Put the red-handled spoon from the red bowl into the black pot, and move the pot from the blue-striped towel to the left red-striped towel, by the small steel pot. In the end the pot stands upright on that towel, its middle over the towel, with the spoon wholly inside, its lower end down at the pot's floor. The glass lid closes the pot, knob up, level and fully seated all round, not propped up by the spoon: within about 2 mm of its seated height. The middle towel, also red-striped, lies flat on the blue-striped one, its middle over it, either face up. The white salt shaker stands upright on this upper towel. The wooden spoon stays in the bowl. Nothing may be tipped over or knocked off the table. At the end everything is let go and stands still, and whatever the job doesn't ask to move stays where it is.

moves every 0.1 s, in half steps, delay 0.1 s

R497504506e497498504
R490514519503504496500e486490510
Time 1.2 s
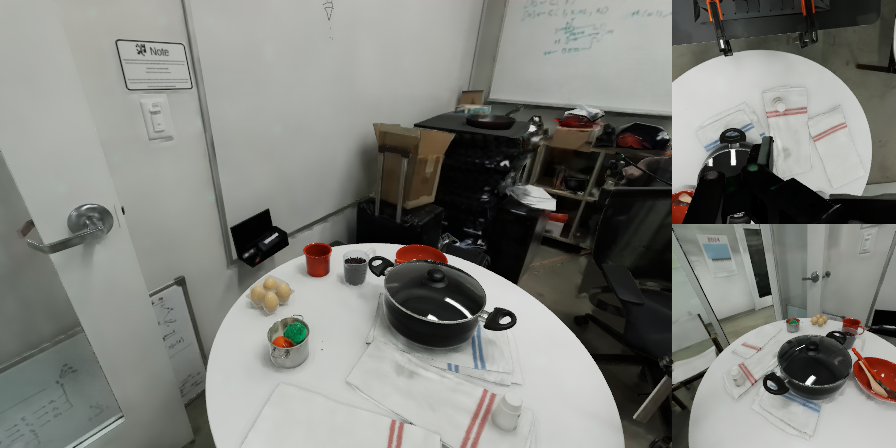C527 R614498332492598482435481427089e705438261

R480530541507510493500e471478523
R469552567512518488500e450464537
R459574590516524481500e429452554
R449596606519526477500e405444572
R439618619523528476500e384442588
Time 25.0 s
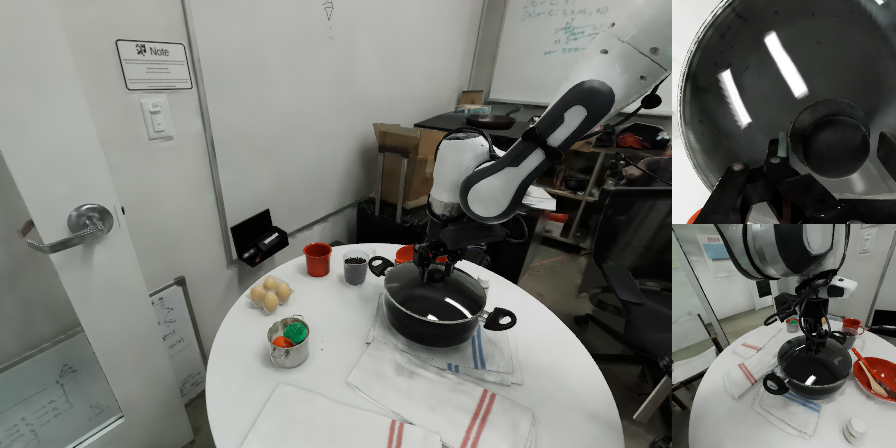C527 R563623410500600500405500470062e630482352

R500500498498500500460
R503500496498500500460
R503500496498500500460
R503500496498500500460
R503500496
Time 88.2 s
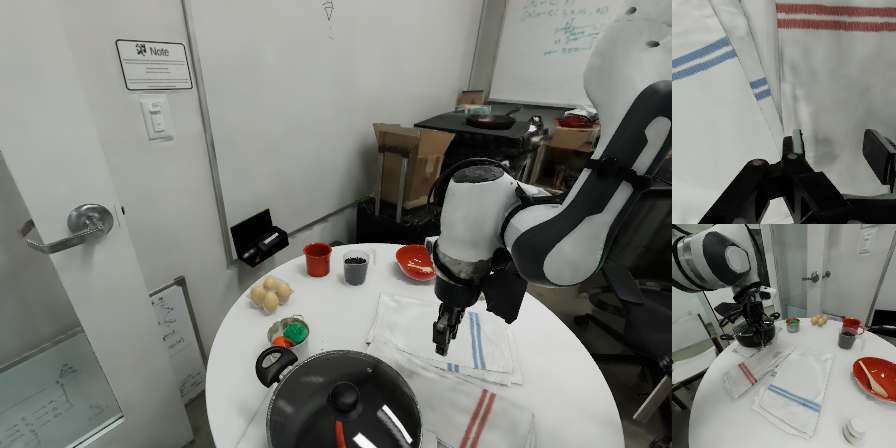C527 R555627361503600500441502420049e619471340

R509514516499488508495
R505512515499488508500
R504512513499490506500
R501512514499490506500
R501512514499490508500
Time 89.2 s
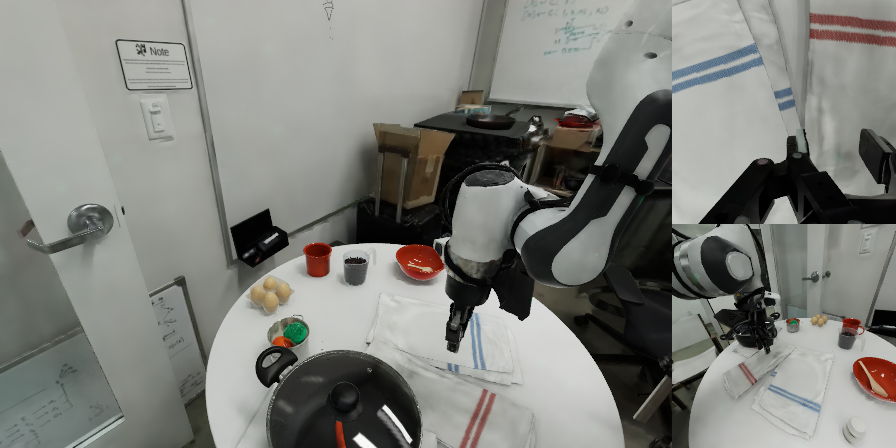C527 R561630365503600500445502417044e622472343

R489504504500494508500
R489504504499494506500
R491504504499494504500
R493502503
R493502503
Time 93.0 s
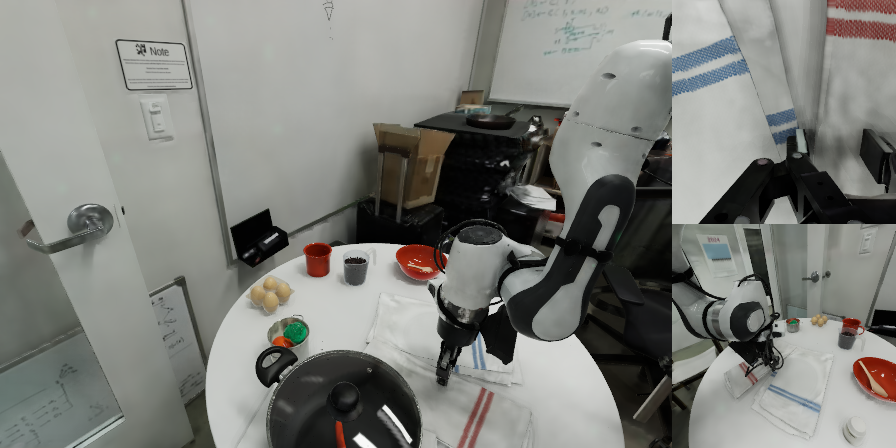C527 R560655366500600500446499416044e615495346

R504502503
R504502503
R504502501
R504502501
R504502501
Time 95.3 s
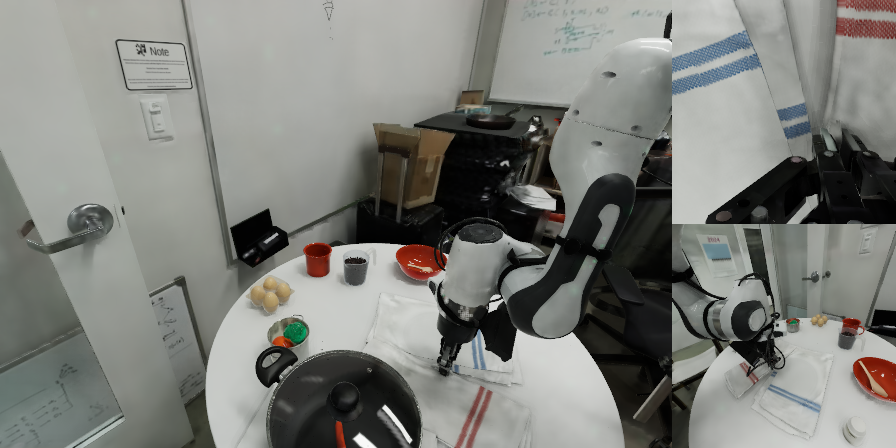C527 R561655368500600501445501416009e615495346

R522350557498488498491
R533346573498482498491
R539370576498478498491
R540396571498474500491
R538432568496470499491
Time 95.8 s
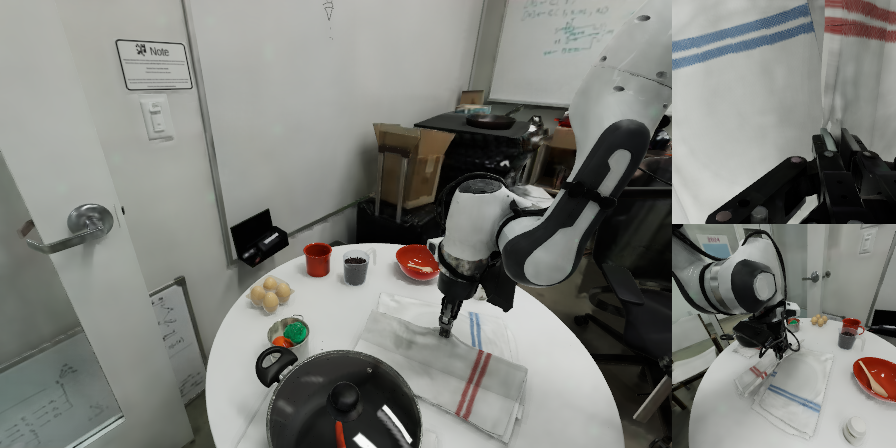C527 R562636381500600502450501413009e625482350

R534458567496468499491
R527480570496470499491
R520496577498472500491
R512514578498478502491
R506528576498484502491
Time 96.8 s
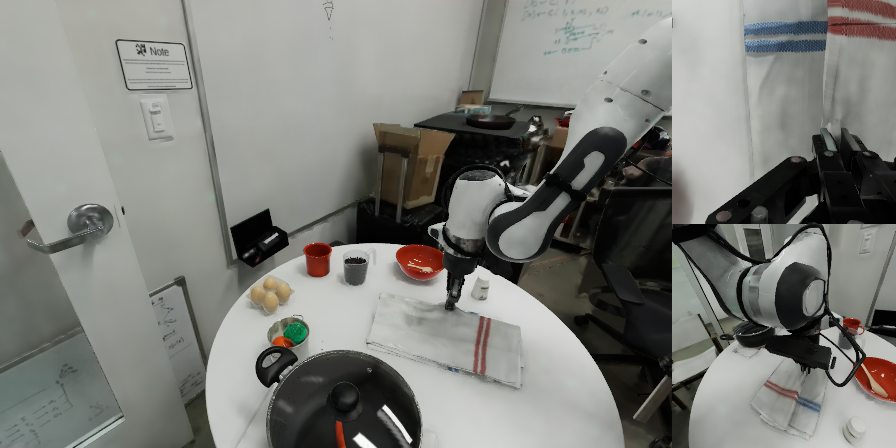C527 R573642406501600501467502406009e636493359

R493522539497496504491
R492514533497496504491
R492512529497496504491
R493508525497496504491
R494504523497496504491
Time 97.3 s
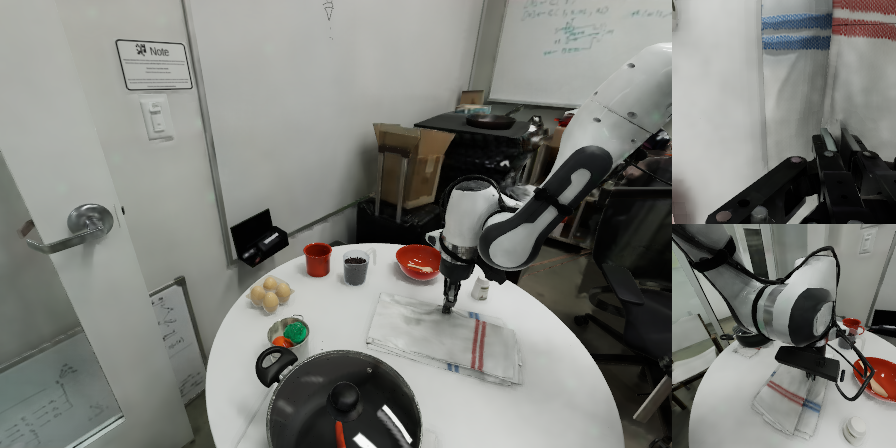C527 R573649410501600501467502406009e636501360

R494502523
R494500521
R494500521
R494500519
R495494517
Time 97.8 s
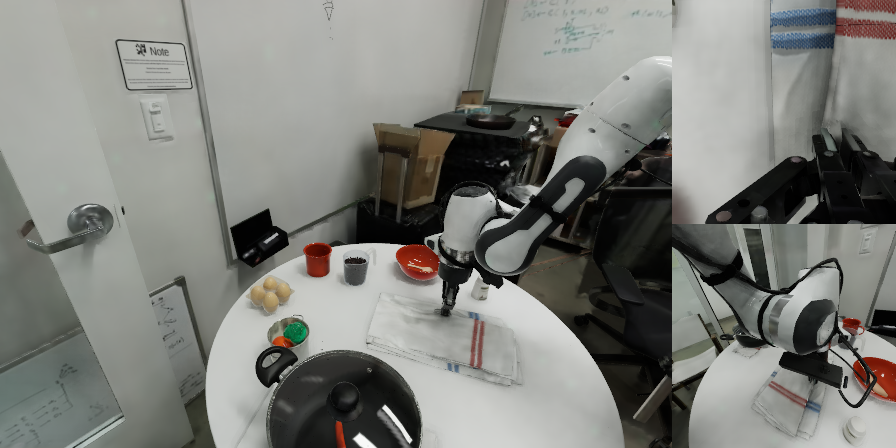C527 R574653412501600501467502406009e636505360

R493490515
R493486513
R494486511
R494486509
R494486509
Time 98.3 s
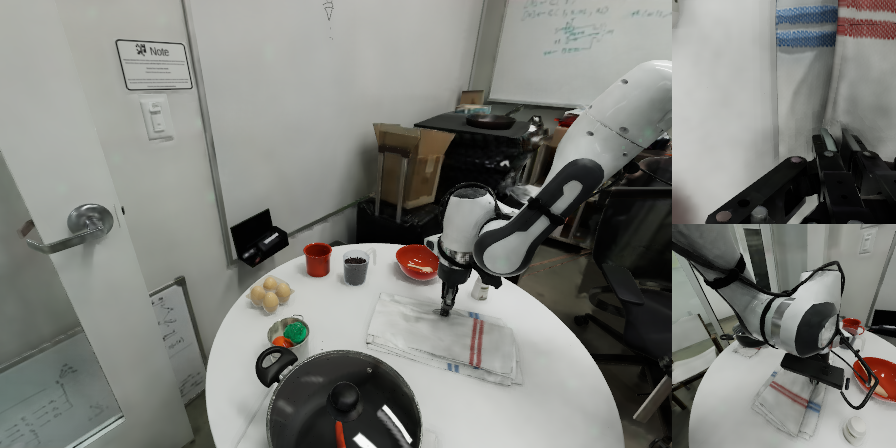C527 R574654413501600502467502406009e636506360

R494486509
R495488505
R496492501
R498494500
R498496498
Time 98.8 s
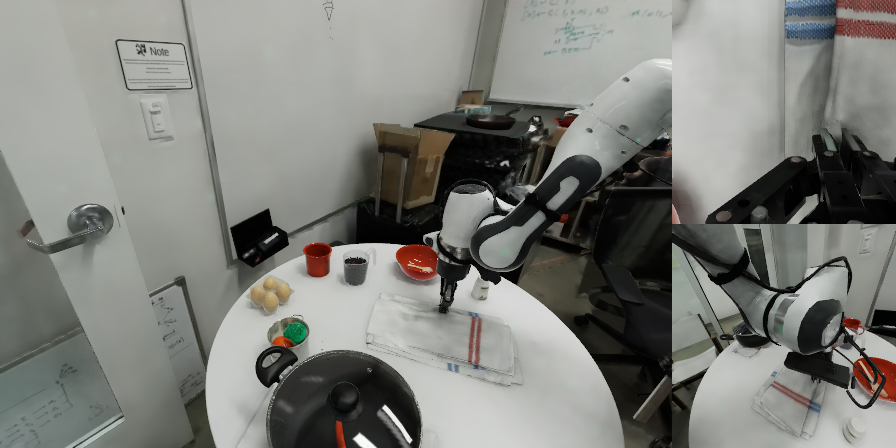C527 R573653414500600500469500405009e636506360

hold
hold
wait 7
R502498498500500498518
R502498498500500498518
R502498498500500498517
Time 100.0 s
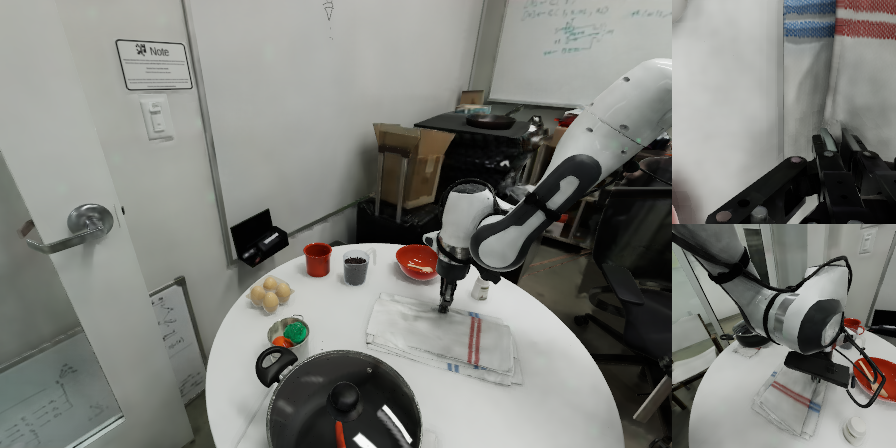C527 R573652414500600500469500405014e636506360

R500498500500500500508
hold
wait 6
R502470498
R504440499
R522414510500500500506
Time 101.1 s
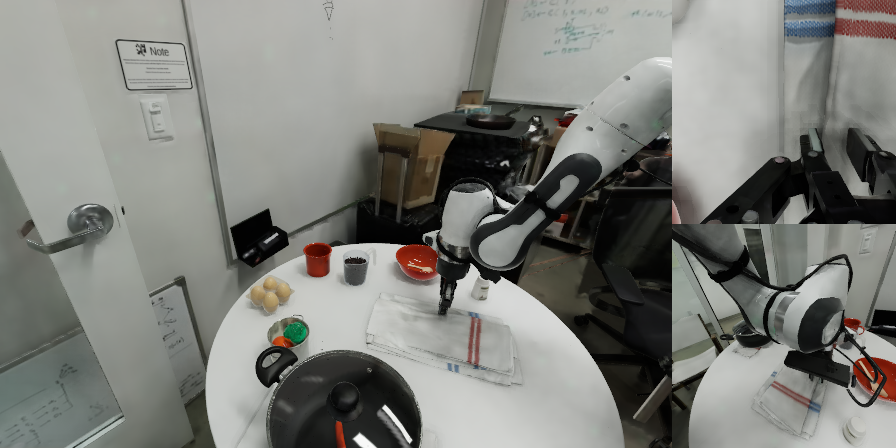C527 R572651414500600500469500405026e637505360

R543398518498500500506
R568412527498500500515
R582432530498498500509
R588456529498498502516
R584470528496498501508
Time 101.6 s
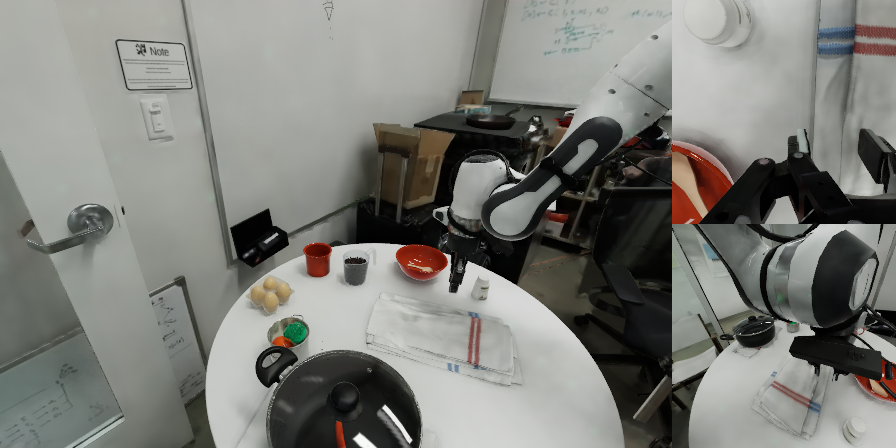C527 R581636421501600501468502405043e642493361

R580476529498498502517
R573476532497498504512
R549482521497496504509
R543482520497496504511
R537484517498496502509
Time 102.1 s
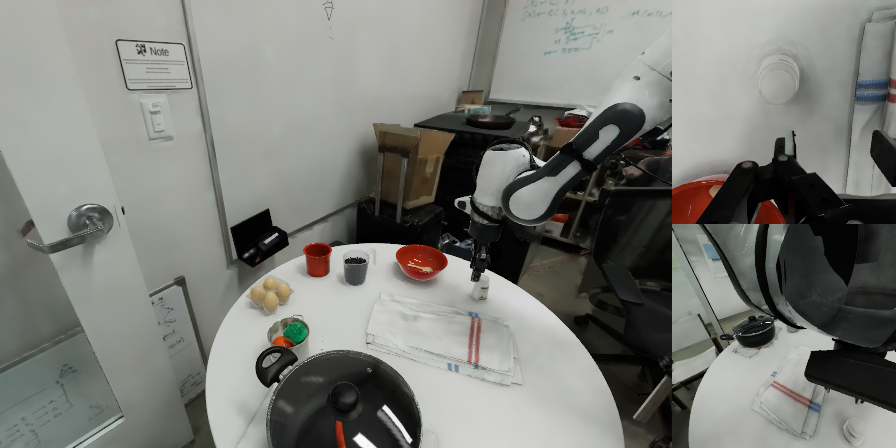C527 R596632428501600500468501405059e651488363

R537484519500498502508
R530486516
R526486513499498504507
R522488510499498504507
R519490510499498504507
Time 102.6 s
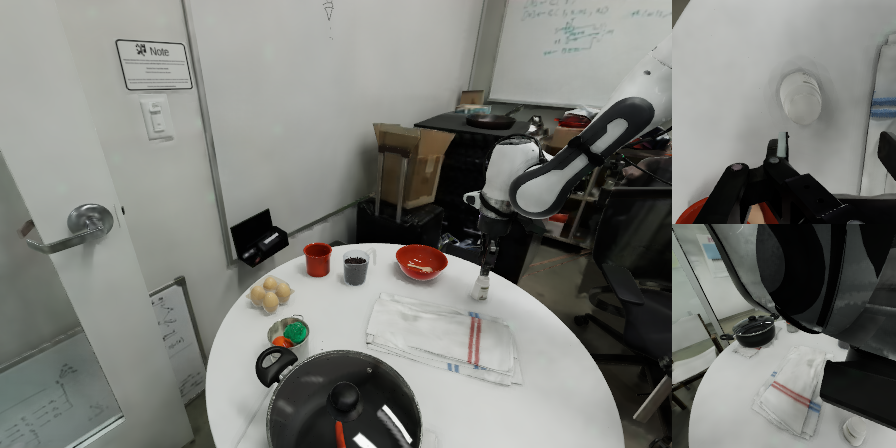C527 R602630431501600500469501405070e655487363

R519490510
R517492509
R515492509
R515492509
R511492506
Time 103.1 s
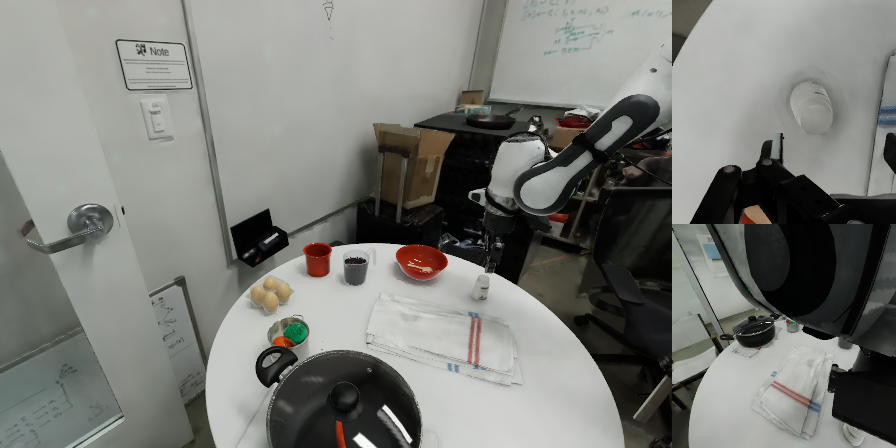C527 R606629433501600500469501405075e657486363

R507492505
R504494503
R500496500
R500496500
hold
hold
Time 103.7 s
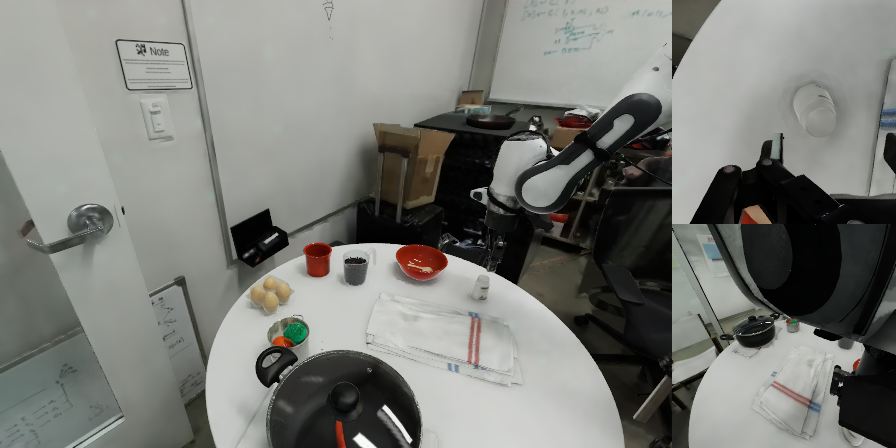C527 R607629433500600500469500405075e658486363

hold
hold
hold
hold
hold
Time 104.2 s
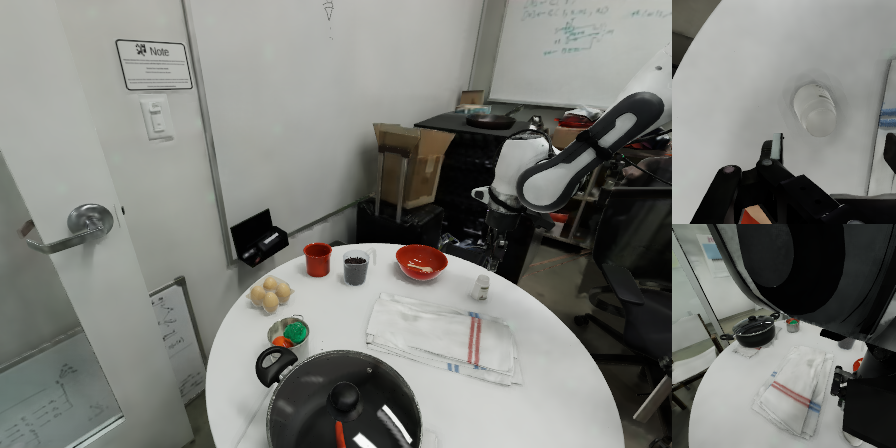C527 R607628433499600500469500405075e659486364

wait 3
R500524502
R499546504
R499572506
R498594510
R495584517
R490584522
R489578526
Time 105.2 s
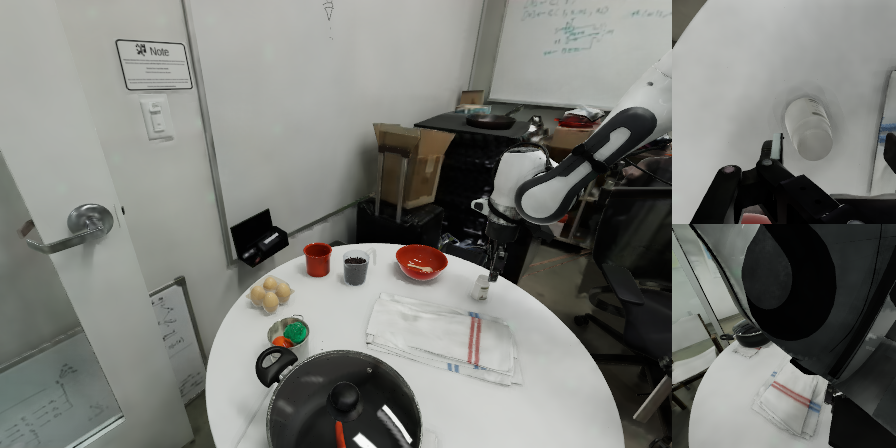C527 R608637431500600497469497405075e658491365

R491574529506498499500
R491562529506498499500
R491558527506498499500
R491552525506498501500
R494550523506498501500
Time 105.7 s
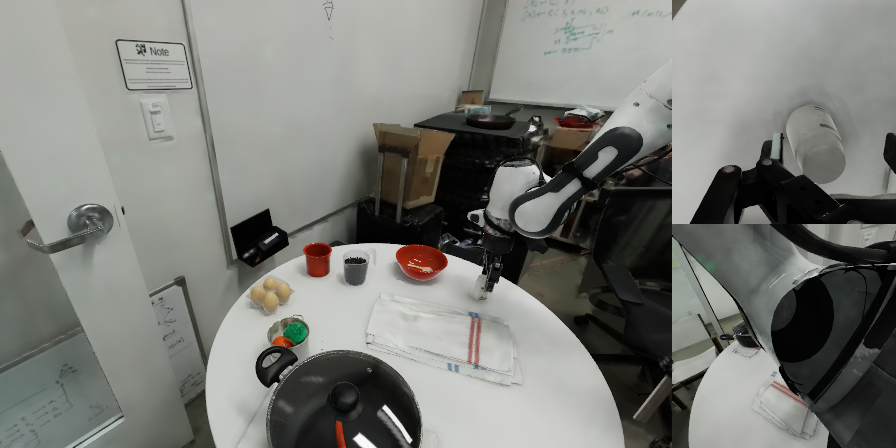C527 R607645431500600497469497405075e657499366

R496548524506498499500
R496546522506500499500
R494546521506500499500
R494546519506500499500
R494540519506500501500
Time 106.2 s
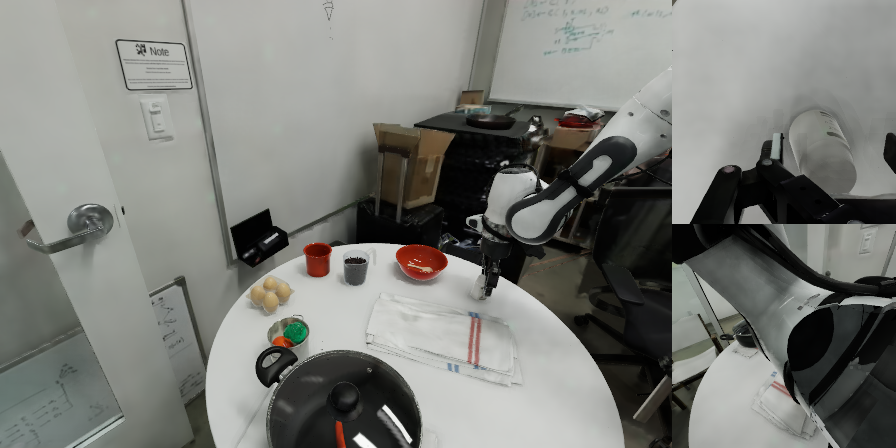C527 R607648432500600497469497405075e656502366

R494534519506498501500
R494528519506498501500
R494526519506498501500
R495524517506500501500
R495524517506500501500
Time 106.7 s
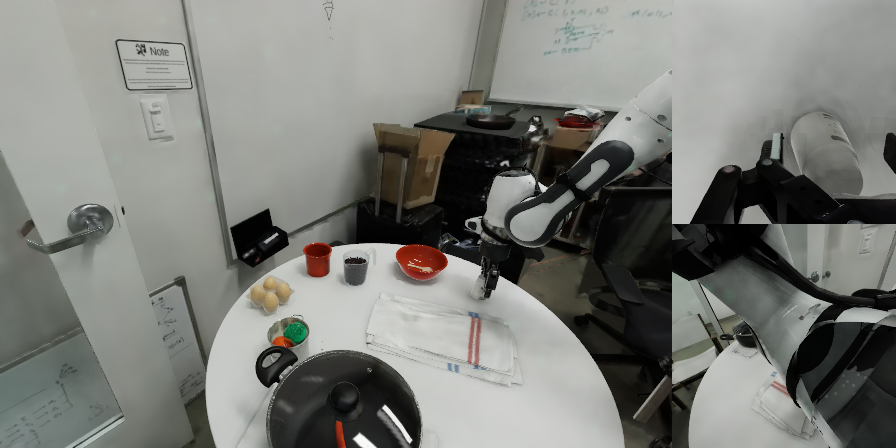C527 R607650432500600497469497405075e656505366

R495522515506500499500
R498518512
R499510508
R499502504
R502496502
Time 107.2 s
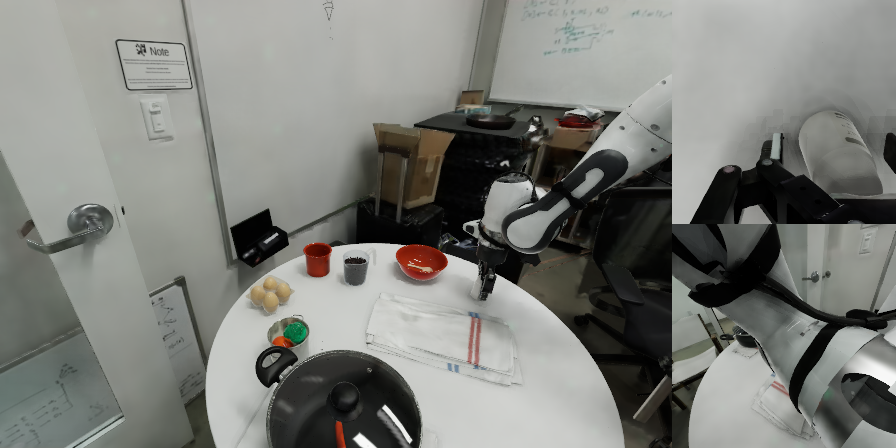C527 R606654434500600499470499405075e654508366

R504494501
R504496499
R503496496
R503496496
R503496496
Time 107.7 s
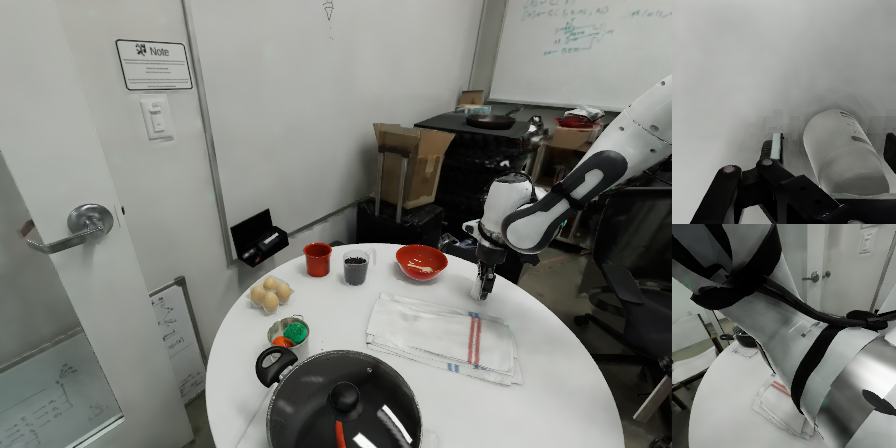C527 R606654435500600500470500405075e654509366

R501496496
R501496496
R501496496
R501496496498500500460
R501496496498500500460
